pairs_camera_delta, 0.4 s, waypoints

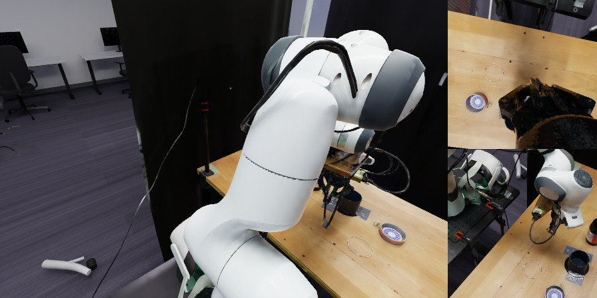R 381 186 841, -17 91 39, -74 -37 56, 11. Camera 722, 0 -85 -53

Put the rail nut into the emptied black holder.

position x=+135 y=-38 z=+65 rotation rx=+9.3 ry=+3.9 rz=-8.7 grip=-11
